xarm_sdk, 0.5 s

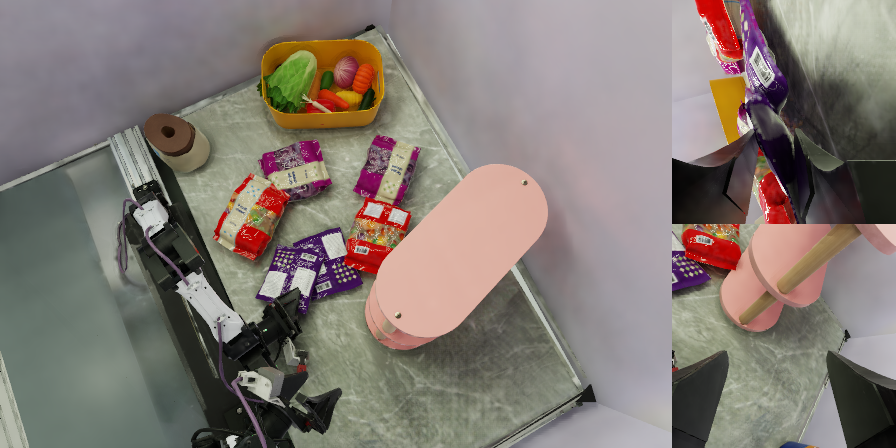R 196 -260 302, 86 44 -24, 49 -63 60, 85. L 230 -46 37, 91 16 -39, -39 -5 -92, 30. Camera 220 -285 1372, 13 26 -96, 90 -45 0
right.set_servo_cartesian([196.0, -259.8, 301.6, 112.1, -49.8, 99.9])
right.set_gripper_position(850)
left.set_servo_cartesian([230.2, -46.0, 37.0, -113.2, 0.8, -80.5])
left.set_gripper_position(297)

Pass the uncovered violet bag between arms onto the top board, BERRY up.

right.set_servo_cartesian([196.1, -260.1, 301.5, 112.1, -49.7, 99.8])
left.set_servo_cartesian([219.4, -43.8, 107.7, -104.1, -3.0, -80.3])
left.set_gripper_position(0)
